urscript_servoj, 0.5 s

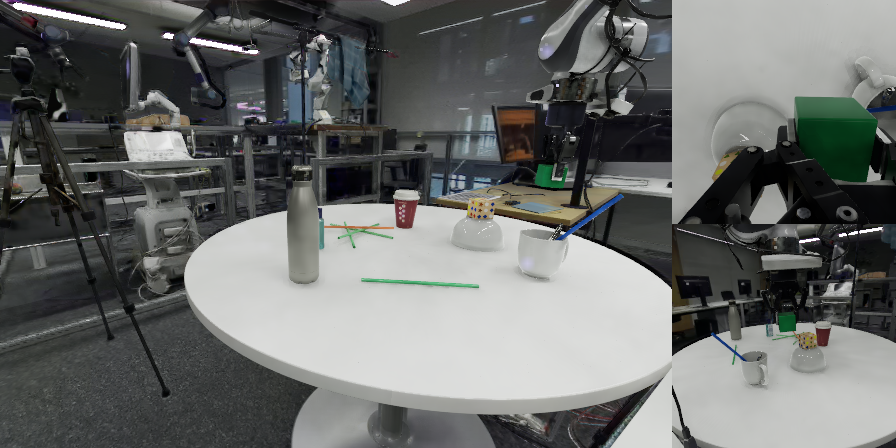R joints 1 4 -31 -126 6 131 -78, 477 -268 225, 5 0 -100, -70 71 -4, 50. Camera 85 620 312, 81 -52 -26, -54 -84 1
servoj([0.0112, 0.0772, -0.5394, -2.2043, 0.1049, 2.2946, -1.3651])
rq_move(109)

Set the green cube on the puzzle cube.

servoj([-0.0382, 0.5322, -0.4024, -1.6536, 0.2458, 2.1199, -1.5985])
rq_move(224)
